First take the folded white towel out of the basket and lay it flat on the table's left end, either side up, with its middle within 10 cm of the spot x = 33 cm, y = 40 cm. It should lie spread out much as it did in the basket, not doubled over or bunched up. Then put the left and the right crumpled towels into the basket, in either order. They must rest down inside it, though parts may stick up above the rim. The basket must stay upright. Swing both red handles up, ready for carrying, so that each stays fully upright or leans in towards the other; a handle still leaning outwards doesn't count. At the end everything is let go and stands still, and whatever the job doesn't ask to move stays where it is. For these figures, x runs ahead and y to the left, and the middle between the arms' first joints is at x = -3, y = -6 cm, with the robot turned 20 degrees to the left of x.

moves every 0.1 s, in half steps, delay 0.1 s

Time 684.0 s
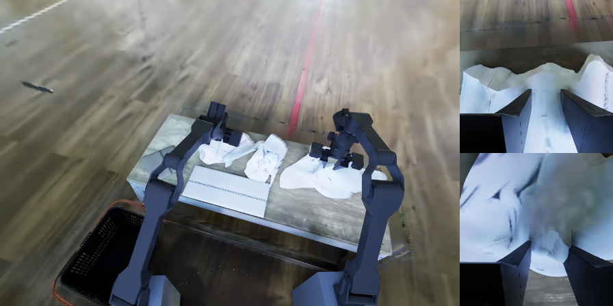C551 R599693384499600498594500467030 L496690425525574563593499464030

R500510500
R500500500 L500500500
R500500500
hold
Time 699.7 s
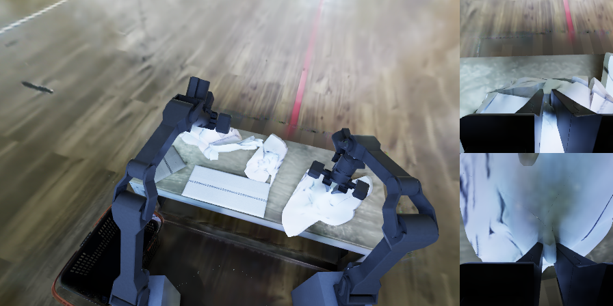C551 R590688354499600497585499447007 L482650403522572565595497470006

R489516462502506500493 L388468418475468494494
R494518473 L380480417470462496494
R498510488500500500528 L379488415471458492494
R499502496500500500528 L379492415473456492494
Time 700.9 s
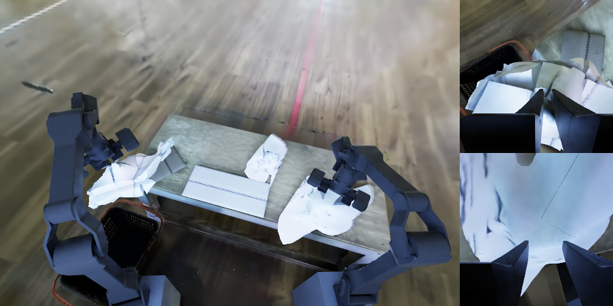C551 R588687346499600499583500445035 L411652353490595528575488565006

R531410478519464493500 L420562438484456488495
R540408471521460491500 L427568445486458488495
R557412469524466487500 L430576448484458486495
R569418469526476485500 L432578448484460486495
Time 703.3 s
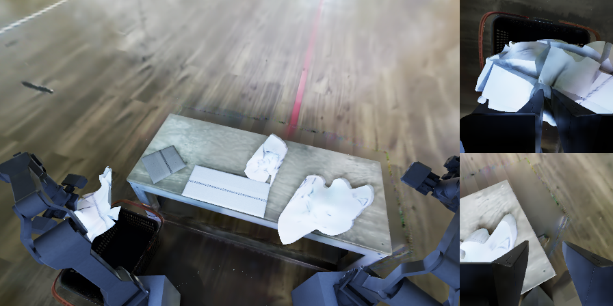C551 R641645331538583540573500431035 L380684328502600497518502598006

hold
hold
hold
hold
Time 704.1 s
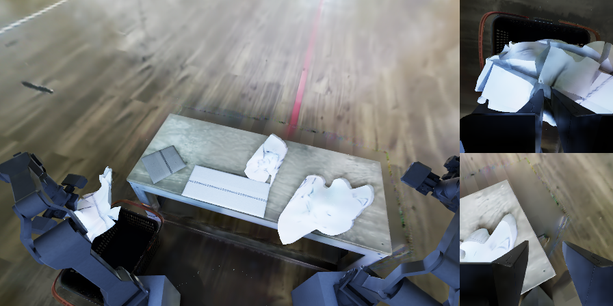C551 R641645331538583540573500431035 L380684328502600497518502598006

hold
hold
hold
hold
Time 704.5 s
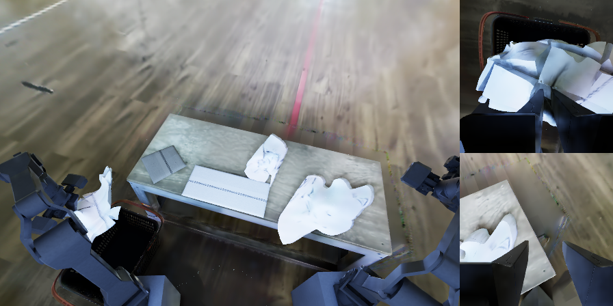C551 R641645331538583540573500431035 L380684328502600498518502598006

hold
hold
hold
hold
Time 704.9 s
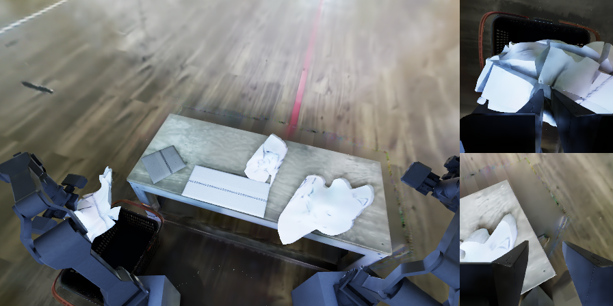C551 R641645331538583540573500431035 L380684328502600498518502598006

hold
hold
hold
hold
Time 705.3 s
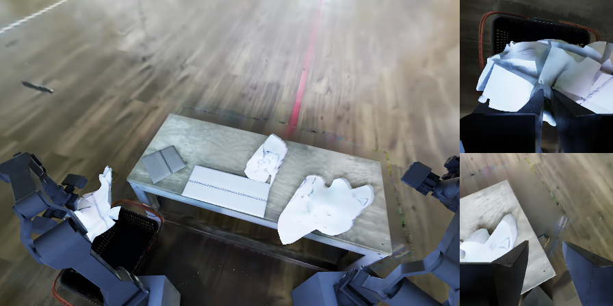C551 R641645331538583540573500431035 L380684328502600498518502598006

hold
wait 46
L495526491
L492550485
L489580474
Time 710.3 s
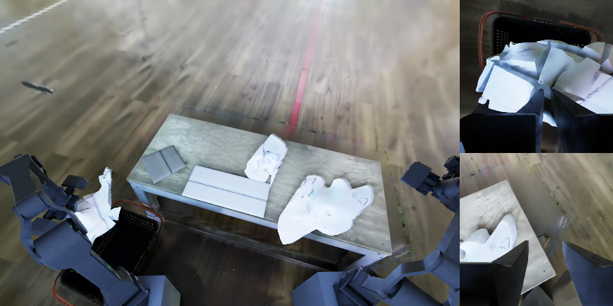C551 R641645331538583540573500431035 L379687327501600498518502598006

L488596470
L486608468
L486610468
L491608477
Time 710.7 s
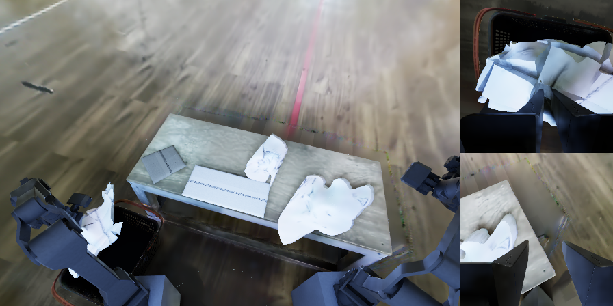C551 R641645331538583540573500431035 L377706321502600498518502598006

L495608481
L499608490
L503610492
L505608497
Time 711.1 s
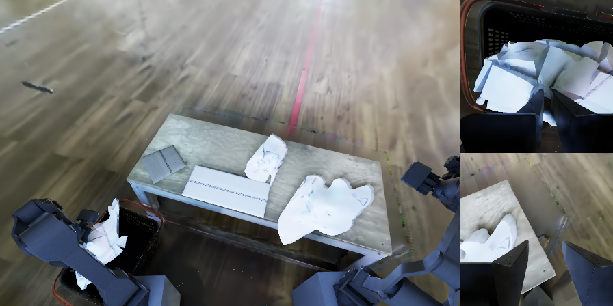C551 R641645331538583540573500431035 L376728317502600498518502598006

L505608497
L503606496
L505606495
L505596497
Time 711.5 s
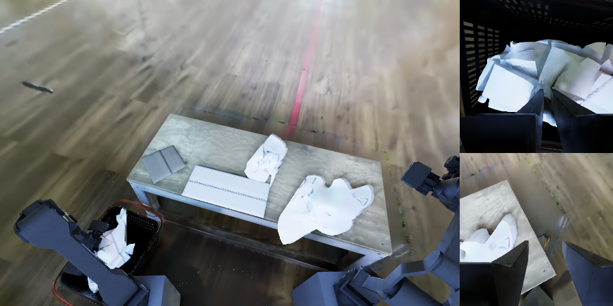C551 R641645331538583540573500431035 L377749317502600498518502598006

L504588499
L500572498
L502562498
L504546499
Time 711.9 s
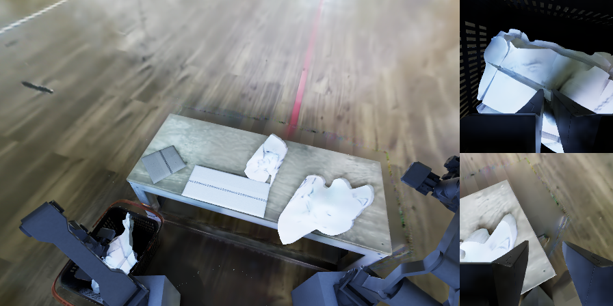C551 R641645331538583540573500431035 L378764316502600498518501598006

L504536501
L502518500
L500506498
L500500500
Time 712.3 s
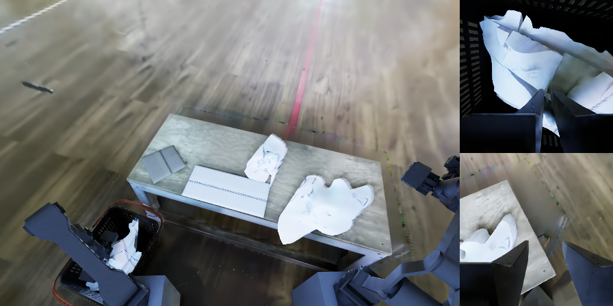C551 R641645331538583540573500431035 L379771316502600498518501598006

hold
hold
hold
hold
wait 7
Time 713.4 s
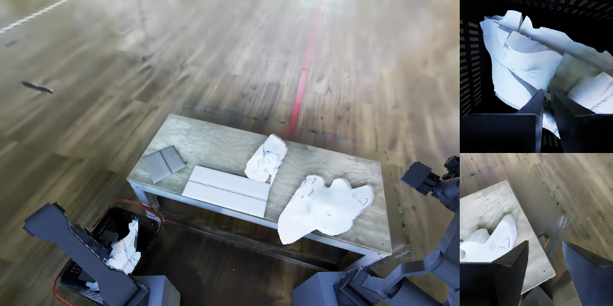C551 R641645331538583540573500431035 L379771316502600498518501598006

hold
hold
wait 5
L502502498500500498525
L500502500500500500525
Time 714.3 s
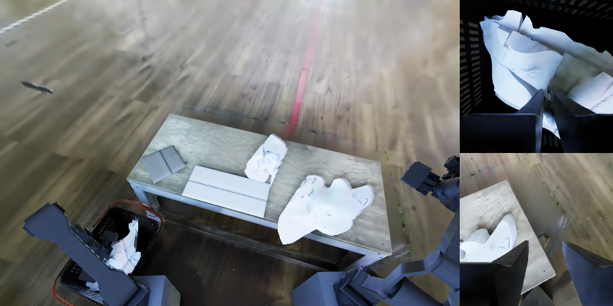C551 R641645331538583540573500431035 L379771316502600498518502598007

L500500500500500500521
hold
hold
hold
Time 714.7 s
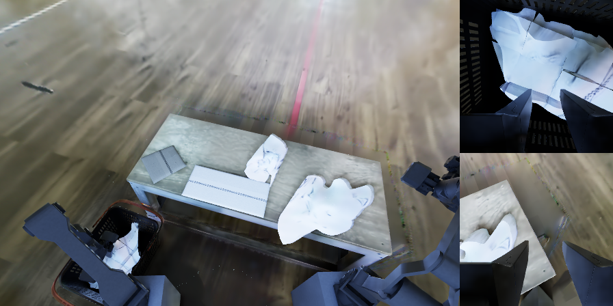C551 R641645331538583540573500431035 L379771316502600498518502598029

hold
hold
L500480500
L500456502
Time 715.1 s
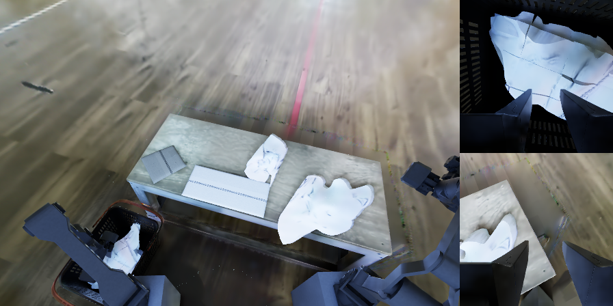C551 R641645331538583540573500431035 L379771316502600498518501598029

L502428502
L504408503500502500500
L511388506500506500500
L517378508500510500500
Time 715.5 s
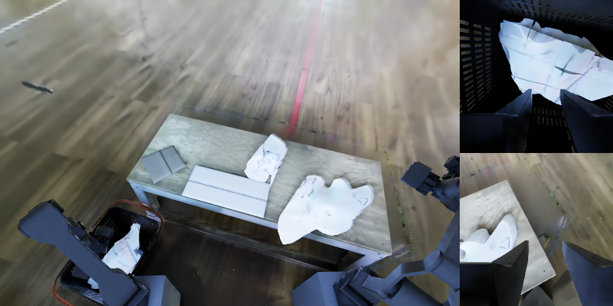C551 R641645331538583540573500431035 L379756317502600498519501598029

L522368513500514500500
L528364516500518498500
L531360521500522500500
L531358522500522500500
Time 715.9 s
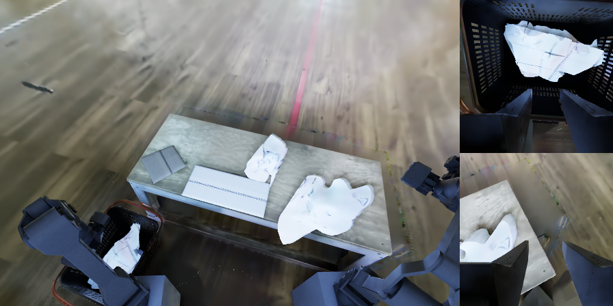C551 R641645331538583540573500431035 L383729320502600498529501596029

L538362530502526502500
L544366532502528502500
L560380545505538505500
L571390556511546508500
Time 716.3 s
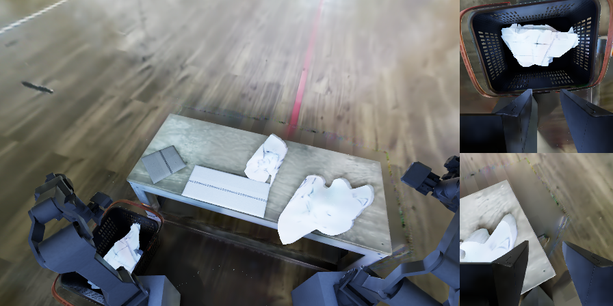C551 R641645331538583540573500431035 L389705325501600499544501590029

L589408571517556510500
L598416578519560511500
L608424584521562511500
L612428584523562511500
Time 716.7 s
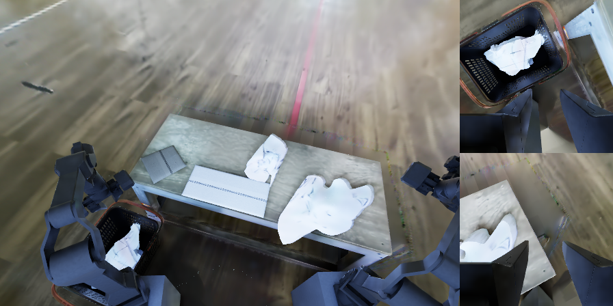C551 R641645331538583540573500431035 L408684341496599512577496564029

L621438573523562509500
L626446564521562509500
L637460545517560506500
L645468534516560504500
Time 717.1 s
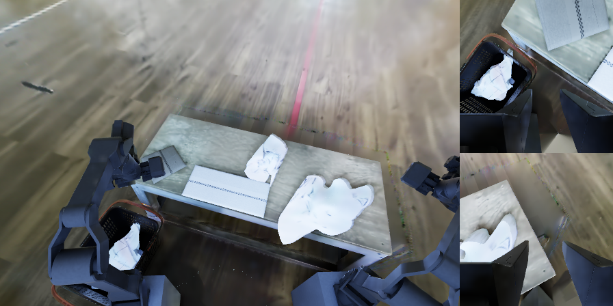C551 R641645331538583540573500431035 L432672355499596528597494525029

L651478521514558502500
L656482513512558502500
L660486510512556502500
L658486510512552500500
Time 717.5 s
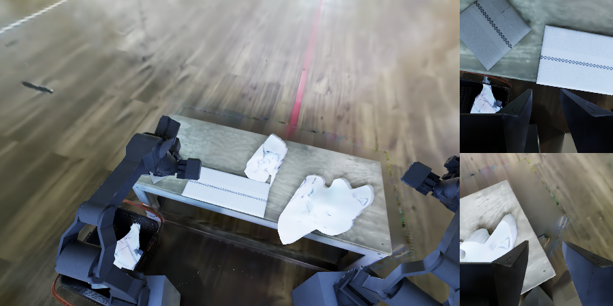C551 R641645331538583540573500431035 L463668359511593535599495484029

L658486510512548500500
L658486510512546500500
L656488507512544498500
L655492501513542496500
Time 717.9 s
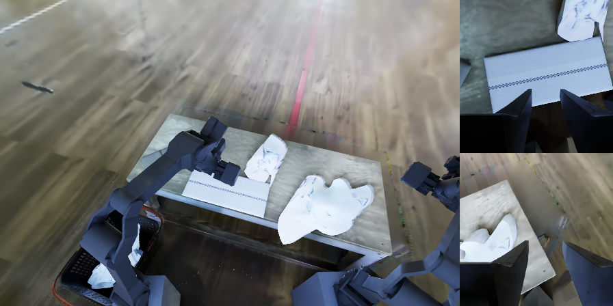C551 R641645331538583540573500431035 L495666361523590537587497451029

L653500491513538494500
L650504482513534492500
L647514472514532488500
L646516468514530486500
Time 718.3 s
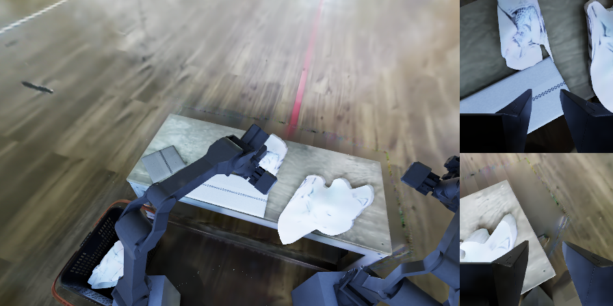C551 R641645331538583540573500431035 L525667359537585537572499430029

L644520463514526484500
L644520463512524484500
L640522463512522484500
L638522465510522483500
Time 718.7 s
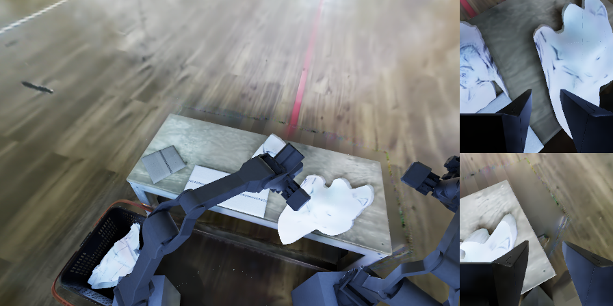C551 R641645331538583540573500431035 L554672351553577535557499418029

L620528476510518487500
L605534484508514489500
L581540495505508493500
L564544503503506496500
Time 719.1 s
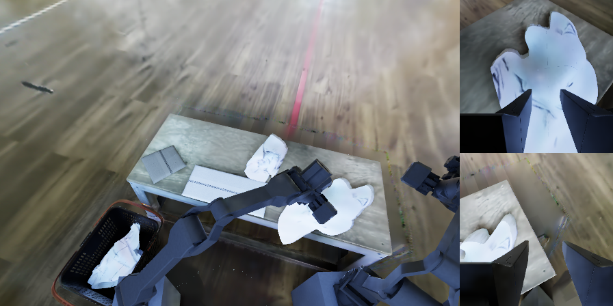C551 R641645331538583540573500431035 L577679346563570533547499412029

L541540508
L525532510
L511516508
L506504503
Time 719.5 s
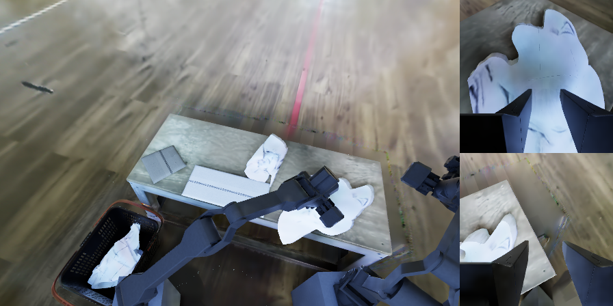C551 R641645331538583540573500431035 L585687347564569532546499411029

hold
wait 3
L500504500
L502506502
L502508502
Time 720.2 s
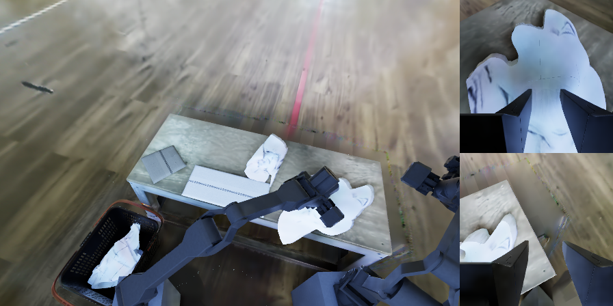C551 R641645331538583540573500431035 L585687348565569533546499411029

L504508501
L504508503
L504508503
L502508502
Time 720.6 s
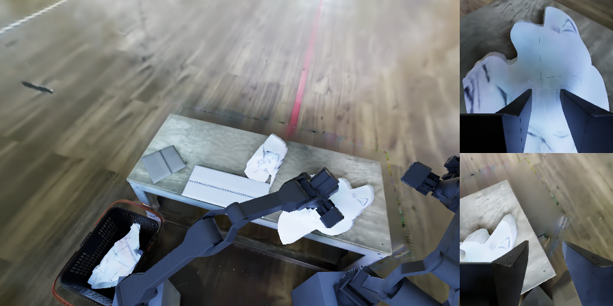C551 R641645331538583540573500431035 L586689348565569532546499411029

L504506503
L502508502
L504508503
L502510502
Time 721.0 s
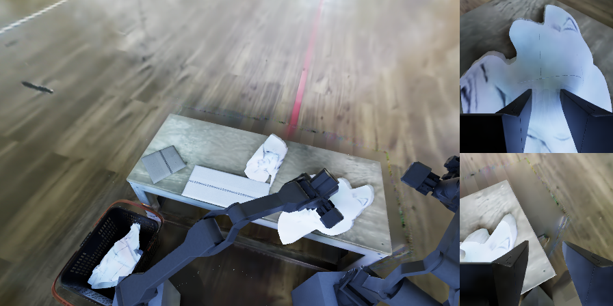C551 R641645331538583540573500431035 L586690348565569532546499411029

L504510501
L504508503
L504508503
L502508502
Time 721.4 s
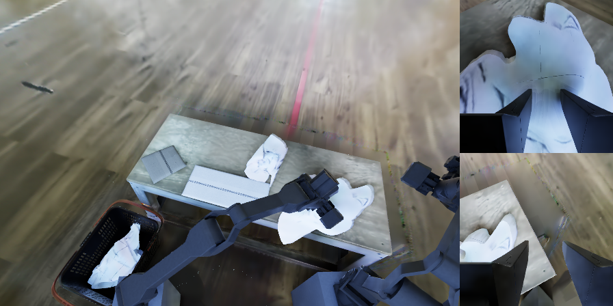C551 R641645331538583540573500431035 L587692349565569533546499411029

L502508502
L502510502
L504512501
L504514501
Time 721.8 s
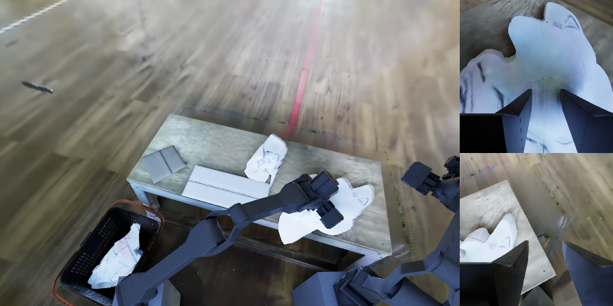C551 R641645331538583540573500431035 L588692349565568533546499411029

L502516502
L502516502
L500500500500500500500
L500500500
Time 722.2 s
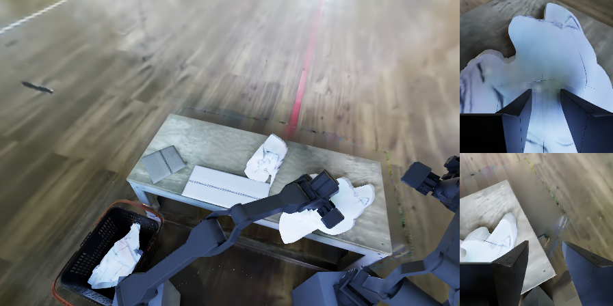C551 R641645331538583540573500431035 L588693349566568533546499411029

L500506500
L498506500
L498506500494500499500
L498508500488500496500
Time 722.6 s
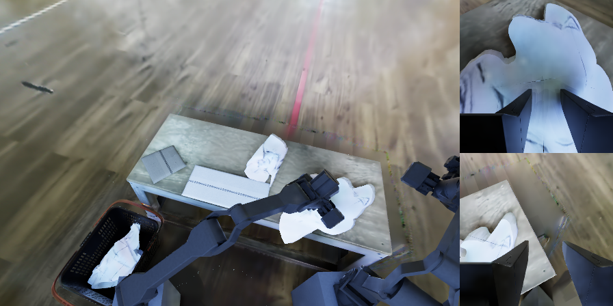C551 R641645331538583540573500431035 L588692349566568533545499411029

L500508500487500494500
L500510500487500494500
L498512498485500494500
L498510500485500494500
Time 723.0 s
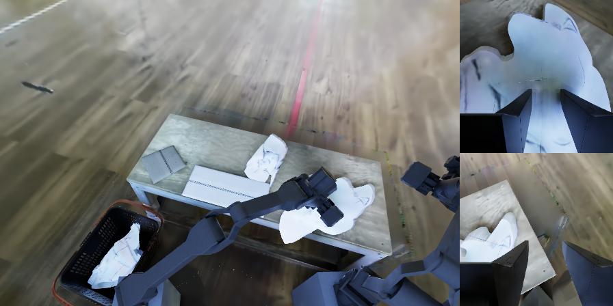C551 R641645331538583540573500431035 L588693349569567527545489411029

L498512500487500494500
L500510500487500494500
L500510500490500497500
L498508502
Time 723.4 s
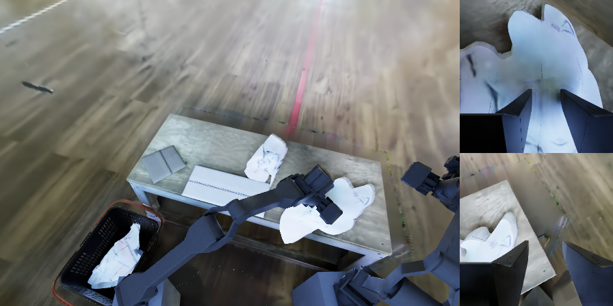C551 R641645331538583540573500431035 L589693349572566522545479413029

L498508500
L498510500
L498510500
L498510500
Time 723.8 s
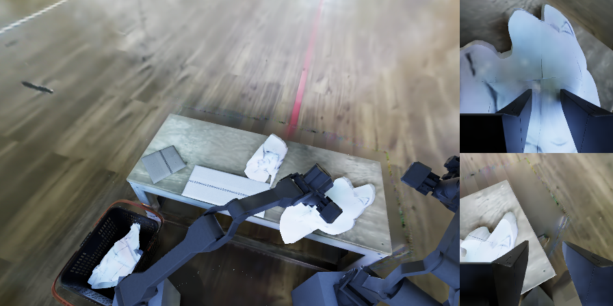C551 R641645331538583540573500431035 L589693349573565521545478413029

L498508500
L500500500500500500500
hold
L500500500
L498500500
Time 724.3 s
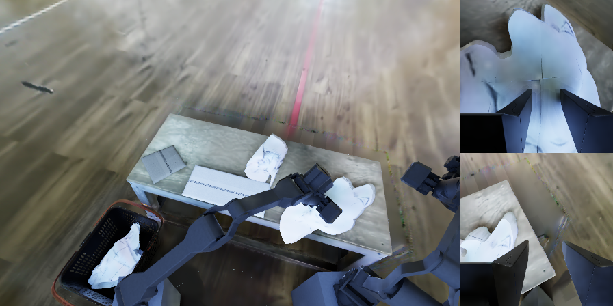C551 R641645331538583540573500431035 L589693349573565521545478413029

hold
L498502500500500502471
L498502500500500502471
L500502500500500500484
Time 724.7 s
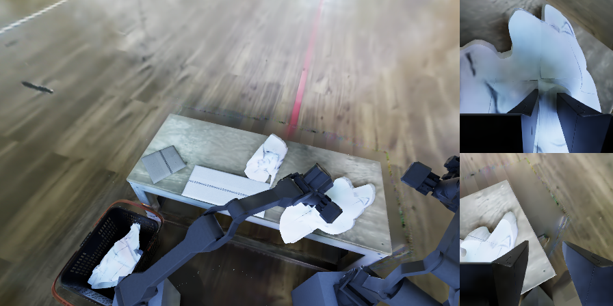C551 R641645331538583540573500431035 L588693349573565521545478413016

L500502500500500500492
L500502500500500500492
L500502498500500500492
hold
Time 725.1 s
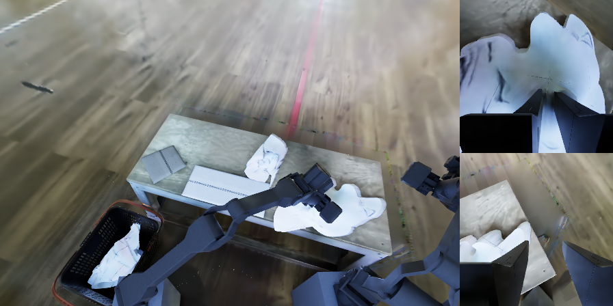C551 R641645331538583540573500431035 L588693350573565521545478413008

hold
hold
hold
hold
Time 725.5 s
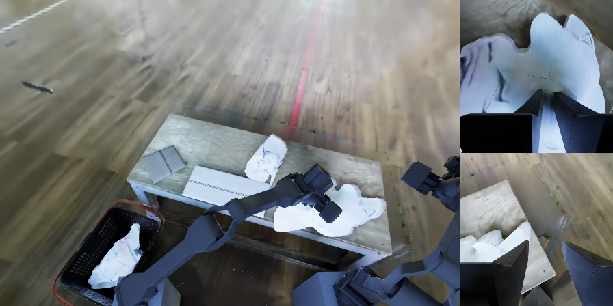C551 R641645331538583540573500431035 L588693350573565521545478413008

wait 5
L496482497504500501492
L493460495510500499492
L491428491518498499493
L489402490523498495493
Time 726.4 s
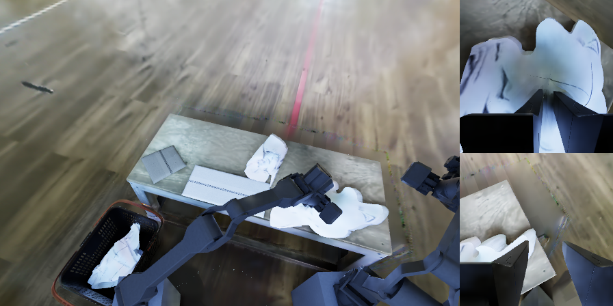C551 R641645331538583540573500431035 L587691349572566522545480413008

L484384488525498493493
L480380485525500493493
L474378480521500493493
L471374476517500490493
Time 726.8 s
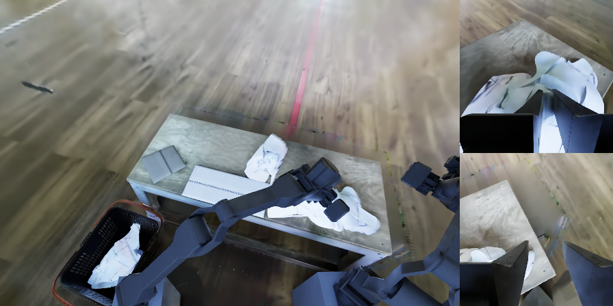C551 R641645331538583540573500431035 L584669346573559533545495411007

L463374475512500488493
L457374474510500487493
L439392488505498493493
L425408502502494498493
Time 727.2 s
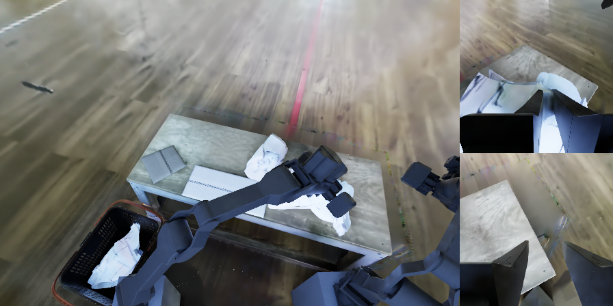C551 R641645331538583540573500431035 L579648341577552537544499410007

L402436523499488506493
L388452535499486510493
L372468547496482516493
L365478556494480517493
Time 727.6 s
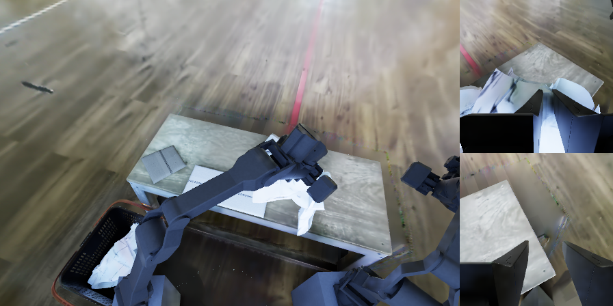C551 R641645331538583540573500431035 L558635346571557542551501414007

L361482556492478517493
L362482552492478517493
L357484543492480517493
L356486535494480517493
